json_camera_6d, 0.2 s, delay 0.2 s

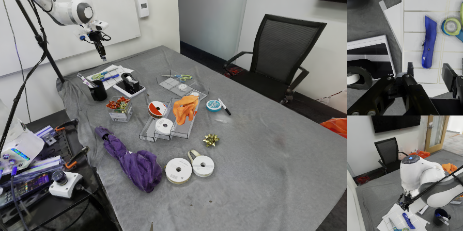R -440 -361 1110, 7 73 68, -55 -54 64, 44. Camera 629, -6 -73 -68
{"arm": {"position": [-0.440, -0.361, 1.110], "rotation": [-0.835, 0.414, -0.362, -0.546, -0.545, 0.637], "gripper": 0.044}}

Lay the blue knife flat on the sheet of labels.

{"done": true}
